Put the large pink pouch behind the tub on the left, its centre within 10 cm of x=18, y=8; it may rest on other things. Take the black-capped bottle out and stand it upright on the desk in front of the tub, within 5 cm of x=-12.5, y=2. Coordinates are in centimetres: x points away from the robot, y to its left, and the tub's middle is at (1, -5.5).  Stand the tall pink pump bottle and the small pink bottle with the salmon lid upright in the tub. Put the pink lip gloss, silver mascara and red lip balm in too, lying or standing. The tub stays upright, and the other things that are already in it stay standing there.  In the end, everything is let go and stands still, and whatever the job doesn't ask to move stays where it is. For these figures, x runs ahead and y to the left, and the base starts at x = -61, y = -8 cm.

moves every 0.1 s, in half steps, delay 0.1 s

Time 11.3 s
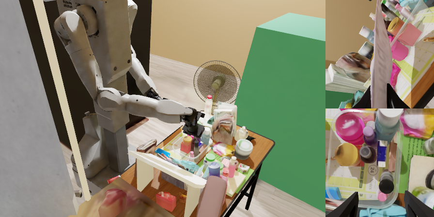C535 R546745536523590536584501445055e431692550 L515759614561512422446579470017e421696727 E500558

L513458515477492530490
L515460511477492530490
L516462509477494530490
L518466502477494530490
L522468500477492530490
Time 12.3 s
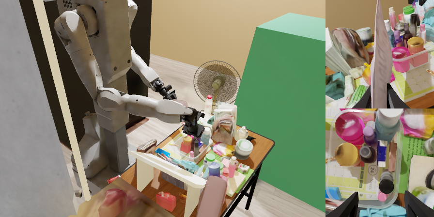C535 R546745536523590536584501445055e431692550 L528747616563523426423525442017e419696727 E500558

L567478449496494519490
L564488448497494517490
L562494445497494517490
L543498460499496513490
L543496460499498513490
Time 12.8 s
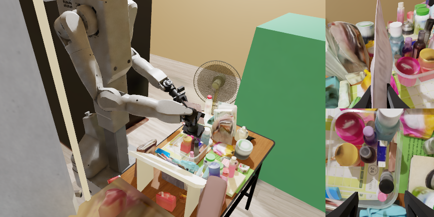C535 R546745536523590536584501445055e431692550 L543745606563533429423512437017e429703715 E500558

L550498453497498517490
L559504447499496520490
L548490457498496511490
L547484455495496511490
L550496453497496517490
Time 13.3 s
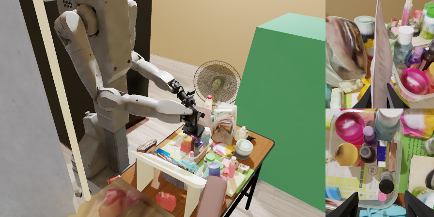C535 R546745536523590536584501445055e431692550 L555745597560540431424502435017e439708703 E500558

L555508450499496520490
L545494457498498511490
L547484455495498511490
L553494454497496517490
L560506449499494520490
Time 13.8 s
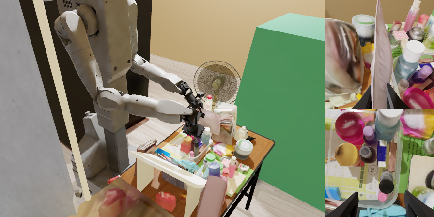C535 R546745536523590536584501445055e431692550 L566748588556548433427491432017e449711690 E500558

L545492457498496511490
L546486454496496512490
L550500453498496518490
L553512454499496520490
L545508457497498514490
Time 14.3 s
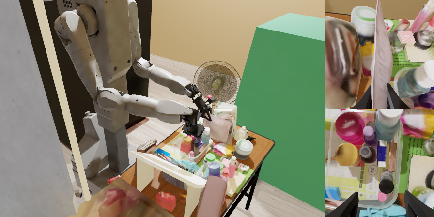C535 R546745536523590536584501445055e431692550 L577752579551557436432481429017e460710676 E500558

L537508465498500508490
L521510481
L511516488501502504490
L503520491
L505524494502502503490
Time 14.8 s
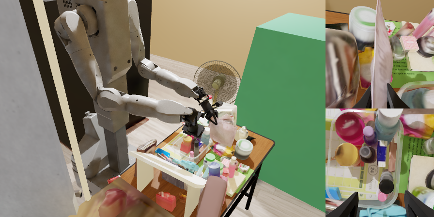C535 R546745536523590536584501445055e431692550 L584755574548560436434476429017e468708668 E500558

L504512492
L505502489
L505502489
L502508492501502502490
L498512494
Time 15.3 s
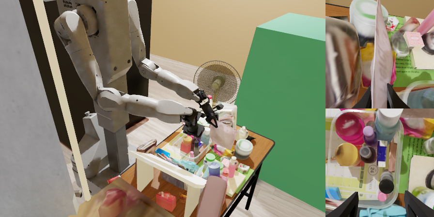C535 R546745536523590536584501445055e431692550 L585760573547561436434476428017e470708667 E500558

L500510493
L501504494
L500498493500504500518
L500496493500502500518
L498496494500502500516
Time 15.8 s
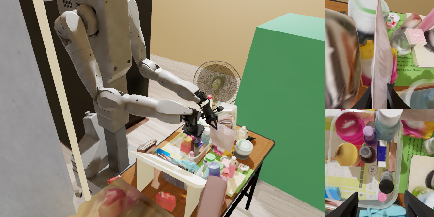C535 R546745536523590536584501445055e431692550 L585762573546562436434476429024e471708666 E500558

L498498497
hold
L499496498
L499498498
L501496497
L501496497
hold
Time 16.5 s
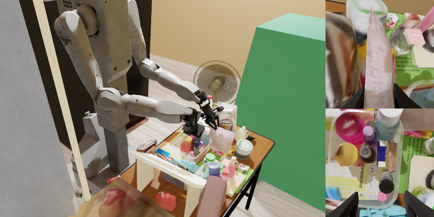C535 R546745536523590536584501445055e431692550 L585762572546562436434476429033e471708666 E500558

hold
hold
L487486514
L477472526
L470456538
L465464551
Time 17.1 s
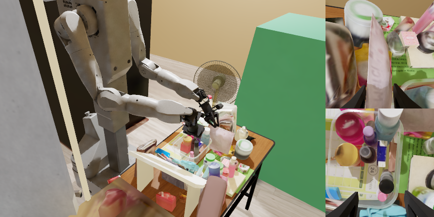C535 R546745536523590536584501445055e431692550 L583756573545561435432476430033e469708669 E500558

R507512500 L468466556507510500500
R517528500 L474466554509518499500
R519540499 L488458560514526495506
R515542504 L493454561515532494506
R511540509 L495452564516536491508e570462615
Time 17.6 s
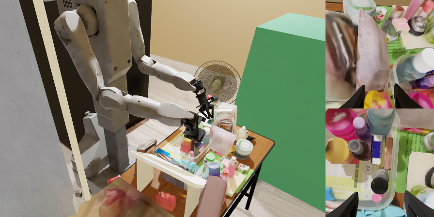C535 R548751533523591535583500444055e434691550 L575748584536565433423479439037e468708685 E500558

R506540508 L496452568517536493505e573452617
R501542504 L493450571519538492506e579440618
R501542504 L491444572519542492500e583430617
R501538504 L491440574522544492506e588418617
R503534505 L493436578522546492504e591406614
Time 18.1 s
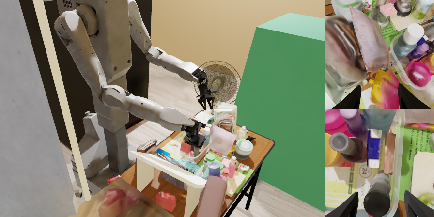C535 R549762534523591535583500445055e437689552 L572740596520571433409489460046e482699706 E500558

R503518505500500500466 L494432582523548491506e592396612
R503502505500500500466 L494434579520546491505e586394603
R502496503500500500480 L498444567517538493500e568410582
R502496503500500500493e498496489 L498450560517534493500e558418567
R502496503500500500493e498496489 L502458549514526493500e545430551
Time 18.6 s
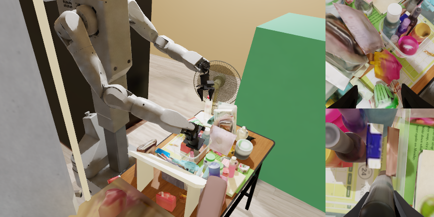C535 R548766534523591535583501444028e439688553 L569731607504578438401494487053e495685722 E500558

R499496498500500500493 L507466534507518493500
R501496497 L503476522504512495500
L493486515503510498500
R499498503500500500504 L495488511504508499505
L496488512504508499505
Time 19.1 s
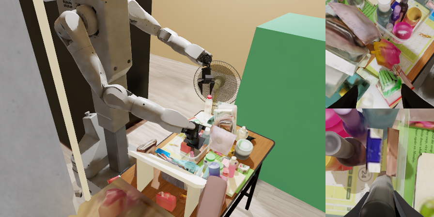C535 R549766535523591536583501445028e439688552 L569725614498582443400498500054e502674730 E500558

R500498500502500499490 L501484512503508498500
L502482511502508496500
R500500500500500500504 L501486509502506496500
L499492503
L498496501
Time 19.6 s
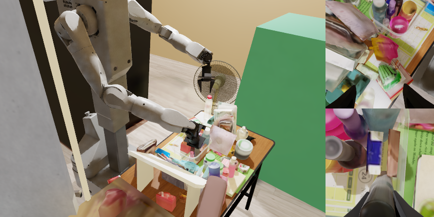C535 R549765536523590536583501445028e438688552 L568723617496584445400499506057e504671732 E500558

hold
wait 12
R498476501
R497456502
R475440513502500503500
R452436526505498507500
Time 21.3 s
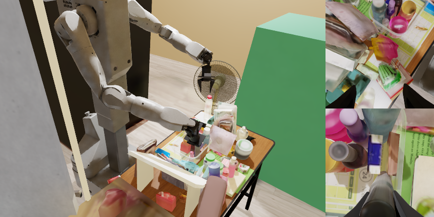C535 R549760536523590536583500445028e436690552 L568722617496584445400500506057e504671732 E500558

R438450533505498507500
R431472533504498509500
R430476536504498509500
R454484522503500505500
R458480524502500503500
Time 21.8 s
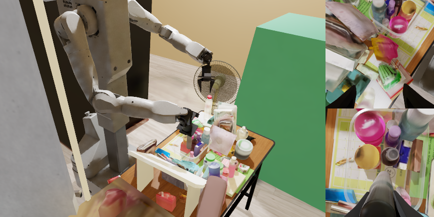C535 R537748544518590540584507446028e423696550 L568722617496584445400500506057e504671732 E500558

R451474534503500508500
R446464545505498507500e448508478
R460484530503498505500e461500471
R460490527498500501500
R462486536493504497500
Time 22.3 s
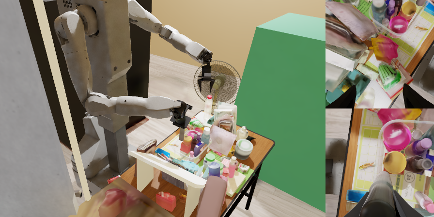C535 R528742553514589542585511448028e413699547 L568722617496584445400500506057e504671732 E500558

R456480562494502495500
R462494548e455508495
R473504553498500497500e463506499
R483504556495502493500
R479504558493506493500
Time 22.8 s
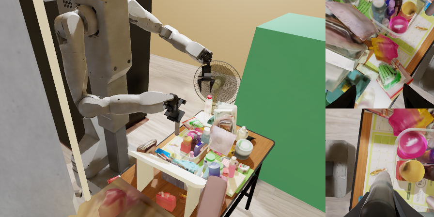C535 R521741565519590538584505446028e403702548 L568722617496584445400500506057e504671732 E500558

R481506550
R493530546
R511544544502500499500
R521548548
R508532540
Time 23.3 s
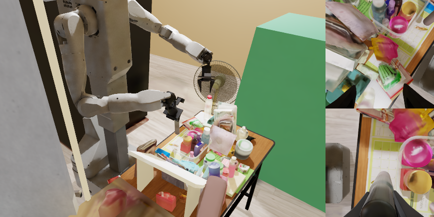C535 R521746574524591534583499444028e400705554 L568722617496584445400500506057e504671732 E500558

R508540536
R515546526
R518546526
R508528519
R504520517
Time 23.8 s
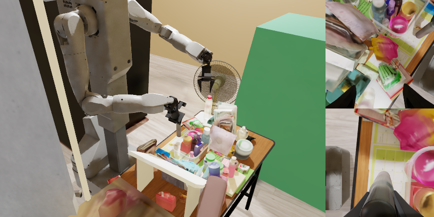C535 R524757581522591535583501444028e403706561 L568722617496584445400500506057e504671732 E500558

R505520511
R503518508
R498520504
R498518504
R499516506
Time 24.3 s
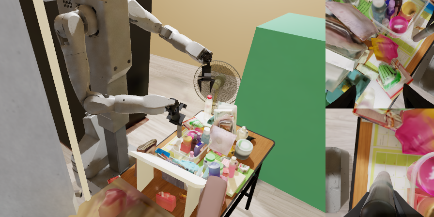C535 R526762583523591535583501444028e405707563 L568722617496584445400500506057e504671732 E500558

R499508506
R498510504
R497512502
R497516502
R498514504e499502516
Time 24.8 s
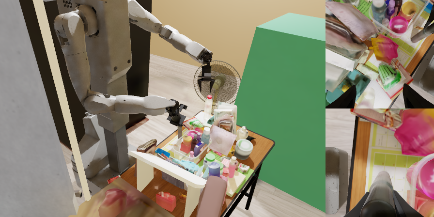C535 R526764583523591535583500444028e406707565 L568722617496584445400500506057e504671732 E500558

R496508505e499502516
R495502506
R496502505
R497502502
R495500503
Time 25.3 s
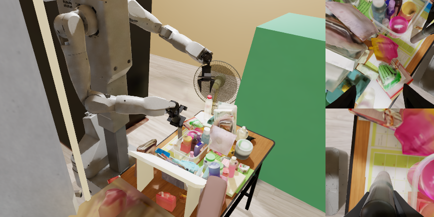C535 R526766583523591535583500444028e406707566 L568722617496584445400500506057e504671732 E500558

R497498502
hold
hold
hold
hold
R500498500499500498522
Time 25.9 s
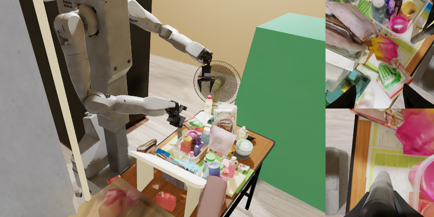C535 R526766583523591535583500444028e405707566 L568722617496584445400500506057e504671732 E500558

R500498500499500498522
R498500501500500500515
hold
hold
hold
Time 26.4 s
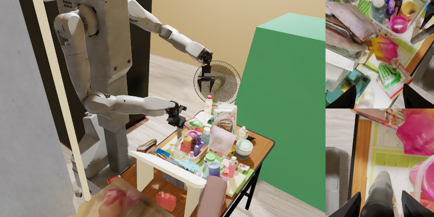C535 R526766584523591535583501444049e405707567 L568722617496584445400500506057e504671732 E500558

hold
R500476500
R500454500
R505416497
R508394494
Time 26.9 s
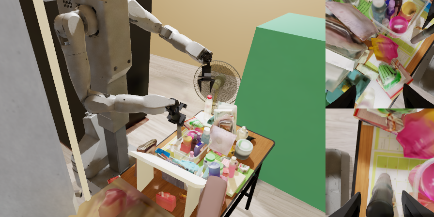C535 R526760585523590536583501444049e406707566 L568722617496584445400500506057e504671732 E500558

R527414469494498499500
R548440453493494500500
R553458446491494501500
R555474445492494503507
R557486449492492503507
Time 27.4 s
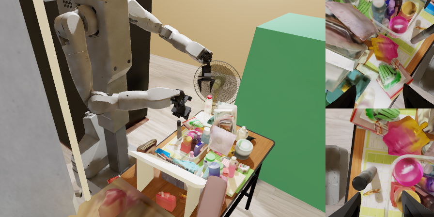C535 R533745577521592533585500447050e414703558 L568722617496584445400500506057e504671732 E500558

R559494445492494503500
R543488468496496501500
R540486470496496501500
R539492468495494503500
R538498467496494505500
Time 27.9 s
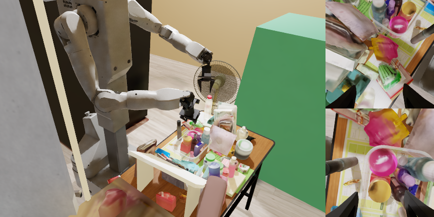C535 R543744566517594530587500451055e425696554 L568722617496584445400500506057e504671732 E500558

R539488468
R532488476497498499500
R525490483497498499505
R518494488498498501505
R515496490
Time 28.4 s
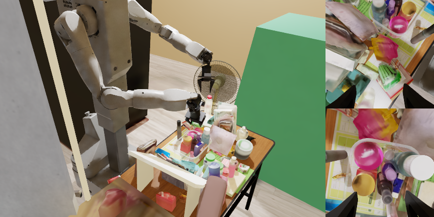C535 R550744560514595528589500454058e434691552 L568722617496584445400500506057e504671732 E500558

R515494490498498501500
R515494490e517482486
R515494490e517480486
R514492488497498499500
R509492489
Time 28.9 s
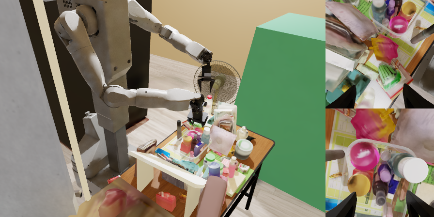C535 R552744559513595528590501456059e437688551 L568722617496584445400500506057e504671732 E500558

R505494497
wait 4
B504503497
R502496499 B507507493
B511510490
B514512490
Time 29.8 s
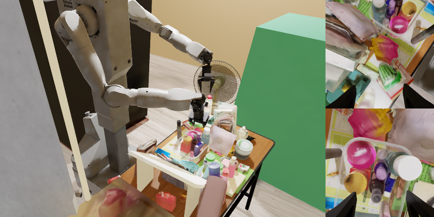C535 R554743558513595527590500456059e439687550 L569722616496584445400500507057e506671732 E500558

B515513489
B515513489
B515513489
B515514488
B515514489
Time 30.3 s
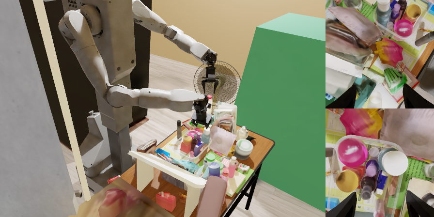C535 R558743554514595526588500453059e442687550 L574722612494584445400500510057e514671730 E500558

B515514489
B516514489
B516513489
B515513489
B515513489
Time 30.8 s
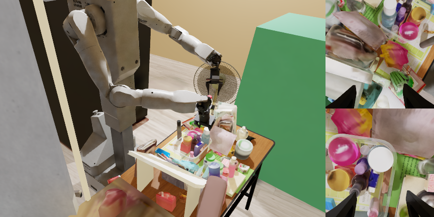C535 R561743551515595526587500450059e446687550 L580722608493584445401500513057e524671728 E500558

B515513489
B515514488
B515514488
B515514488
B515514489
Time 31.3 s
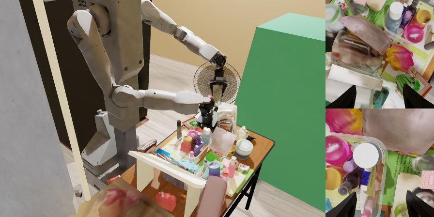C535 R565743547515595525585500448059e450687550 L585722603491584446401500516057e533671725 E500558

B515513489
B515513489
B515513489
B515514489
B515514488
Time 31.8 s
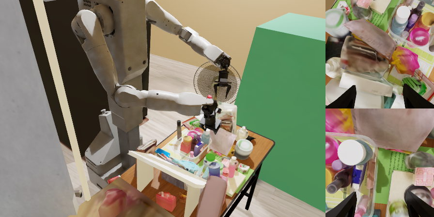C535 R569743543516595525584500445059e454687549 L591722599489584446402500519057e541671722 E500558

B515514489
B515514489
B515513489
B515513489
B516513489
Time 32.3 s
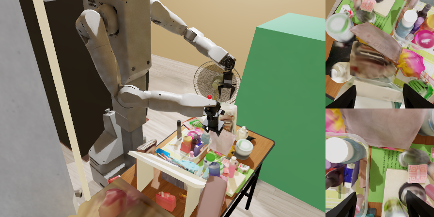C535 R572743539517595524582500443059e457687549 L596722594488584446402500522057e550671719 E500558

B515514488
B515514488
B515514488
B515514489
B515514489
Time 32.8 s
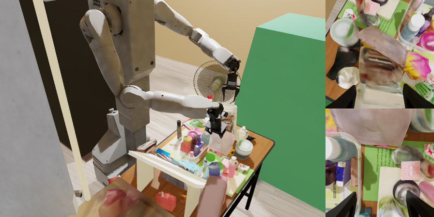C535 R576743535518595524580500440059e461687548 L601722589486584447403500525057e559671715 E500558

B515514489
B515514489
B515513489
B515513489
B515513488
